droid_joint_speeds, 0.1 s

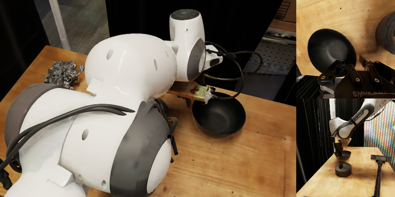R joints 4 25 -7 -104 -11 129 8, 645 -62 62, -2 -21 -98, 7 98 -21, 32. Camera 62 -139 834, 56 23 -79, 38 -92 0

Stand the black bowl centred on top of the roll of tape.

[0.00, -0.01, 0.00, -0.01, -0.01, 0.01, 0.01, 1.00]
